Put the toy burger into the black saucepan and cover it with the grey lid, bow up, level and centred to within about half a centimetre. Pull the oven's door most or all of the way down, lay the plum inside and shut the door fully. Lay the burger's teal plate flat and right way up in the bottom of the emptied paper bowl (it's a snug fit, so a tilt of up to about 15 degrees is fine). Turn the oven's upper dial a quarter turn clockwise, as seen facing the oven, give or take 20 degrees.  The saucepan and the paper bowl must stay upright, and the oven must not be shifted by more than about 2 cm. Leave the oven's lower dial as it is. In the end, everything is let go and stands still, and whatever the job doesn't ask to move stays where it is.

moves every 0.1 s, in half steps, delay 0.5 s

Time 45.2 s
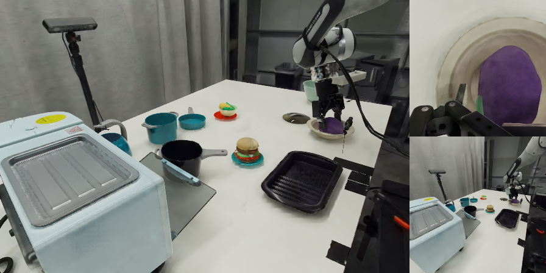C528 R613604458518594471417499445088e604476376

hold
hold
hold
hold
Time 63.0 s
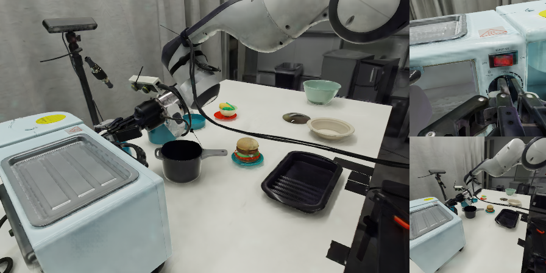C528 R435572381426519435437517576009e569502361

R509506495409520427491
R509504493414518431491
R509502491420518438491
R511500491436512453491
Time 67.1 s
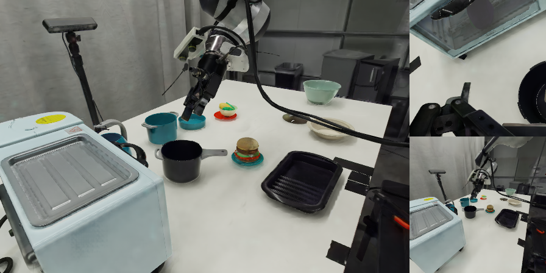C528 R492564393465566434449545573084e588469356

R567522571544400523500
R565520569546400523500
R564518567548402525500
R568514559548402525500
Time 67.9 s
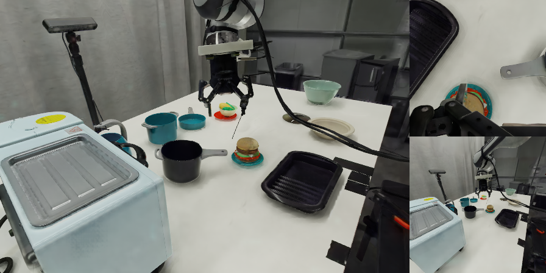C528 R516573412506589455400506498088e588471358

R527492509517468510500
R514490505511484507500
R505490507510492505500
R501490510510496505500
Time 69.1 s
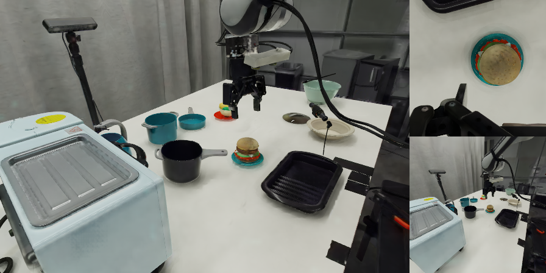C528 R531576422509599488422500438088e597459349

hold
hold
R500520498
R502538496
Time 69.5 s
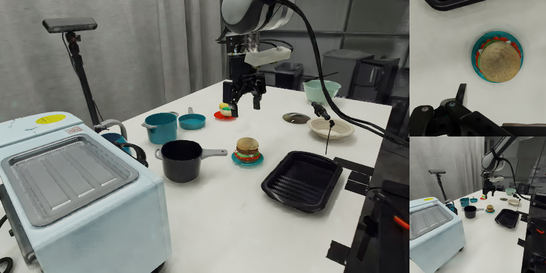C528 R530575423509599489422500438088e597458349

R505572490
R507600489
R505612488
R503610488
R497590490
R493572491
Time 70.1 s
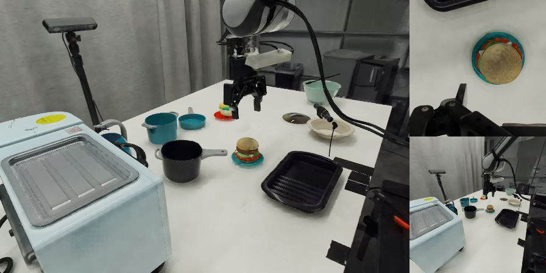C528 R531578422509599490422500438088e597458349

R488544495
R488524497
R486510497
R486506497
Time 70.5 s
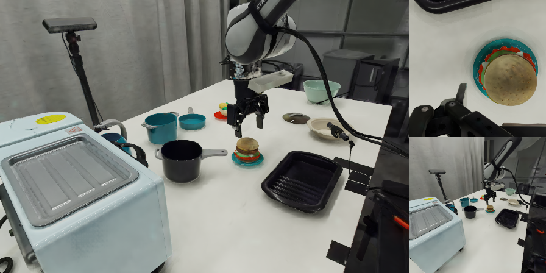C528 R533590421510599491422502438088e594461351

R486506497
R486506497
R488506497
R490506501
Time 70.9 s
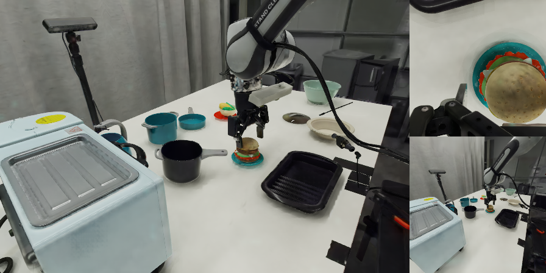C528 R534599420511599491422503437088e591464353

R494504503
R495504506
R497502506
R497500506
hold
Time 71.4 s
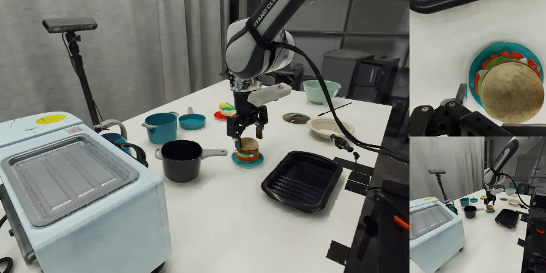C528 R533599419509599490422501438088e591464353

hold
hold
hold
R502500496
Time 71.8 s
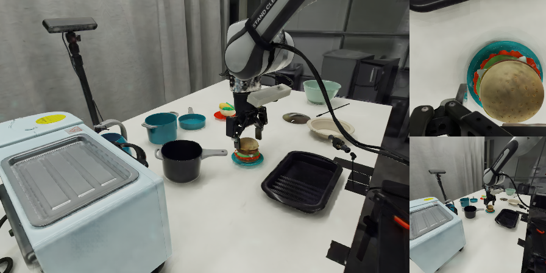C528 R533599419509599489421500438088e591464353

R502500496
R502500496
R502500498
R502498498
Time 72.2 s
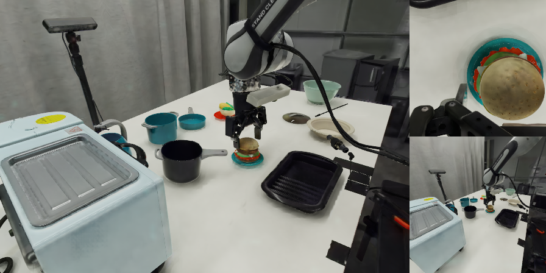C528 R532600420508599490422500438088e591465354

R502498498500500500460
R502498498500500500460
R502498498500500500460
R502498498500500500460
R502498498500500500460
R504500496500500498460
R504482496500500498460
R504464496500500498460
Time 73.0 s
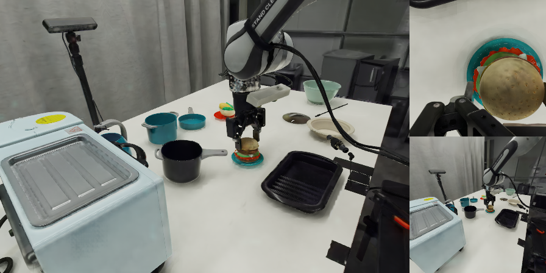C528 R532600420508599490422500438069e591465354

R502424496
R500386498
R487364493
R475360489
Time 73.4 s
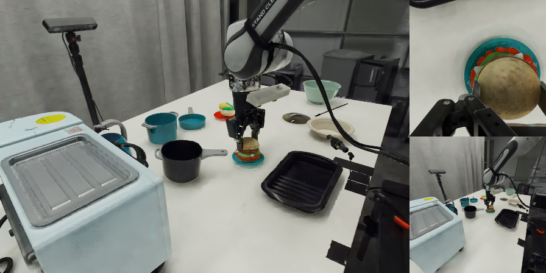C528 R532599420508599490422500438061e591464354

R454382479
R435408471
R403442460505502494490
R378468454505502494490
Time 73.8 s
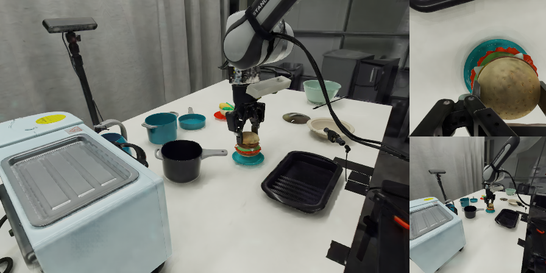C528 R531592419508599488422499438061e593462352

R358486452505502494490
R346498454505502492490
R355504463505504492490
R364506472505504492490
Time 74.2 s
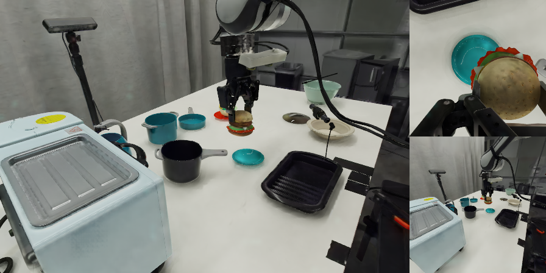C528 R523574415506599488422497437061e596458347

R397504488505504494490
R424502500505504494490
R455500512505504494490
R476498516505506494490
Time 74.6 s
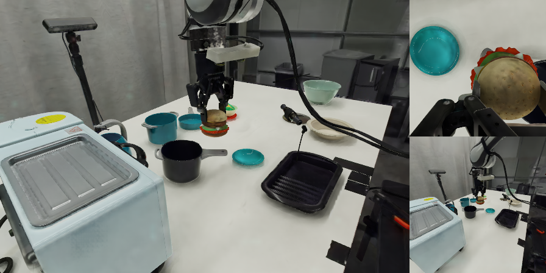C528 R503570405506599488423497436061e590461345

R488498515505506494490
R493498513504504496490
R495496512506504497490
R497496512506504497490
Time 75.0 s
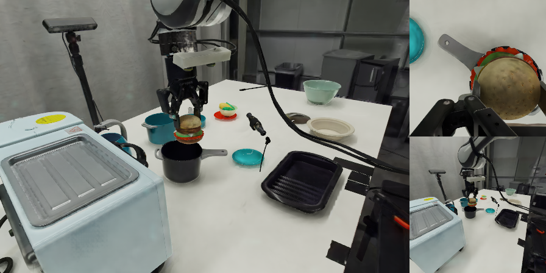C528 R488571399507599487423497436061e581468346

R499498510504504496490
R499500508
R500502504
hold
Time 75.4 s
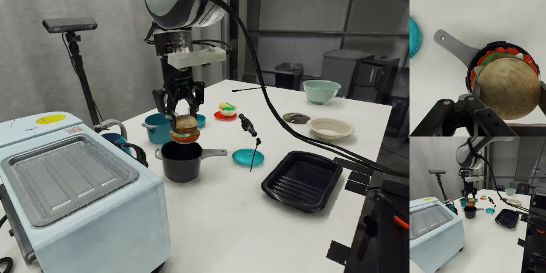C528 R487571400507599487423498436061e580470347

hold
hold
hold
hold
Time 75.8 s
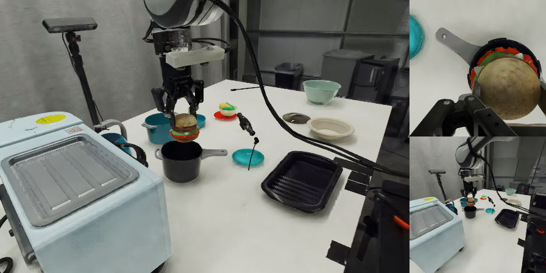C528 R486571401508599489422499438061e579471347

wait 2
R496514498
R490530495
R489556493
R484576494
R484590498
R486594503
R487592505
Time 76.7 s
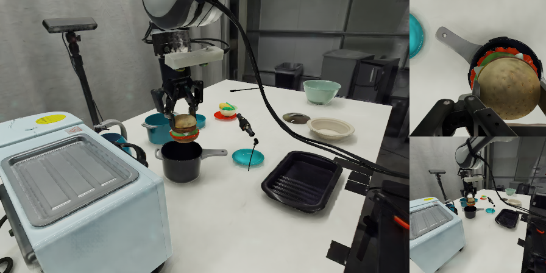C528 R486571401509599489422500438061e578472347

R489590505
R491574505
R492560503
R492536503501500506490
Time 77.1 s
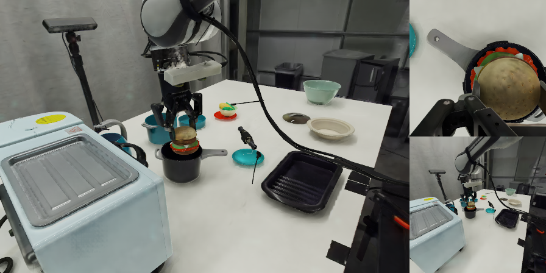C528 R486581399511599488422501438061e576475348

R492518503501500506490
R492506503501500506490
R492502503501500506490
R492502503501500506490
